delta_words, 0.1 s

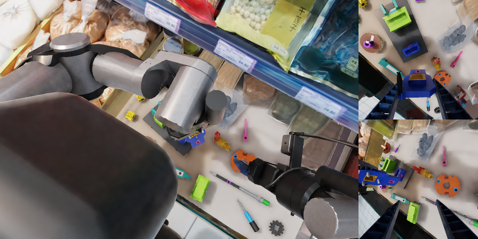R 175 720 128, -38 79 48, 86 49 -14, 65. L 40 711 215, 7 99 8, 91 -10 41, 56. Camera 886, 0 94 33, 100 0 0

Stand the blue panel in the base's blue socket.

R right 0 close 1 L left 14 down 11 away 23 tipaway 5 ccw 16 tipleft 8 close 41
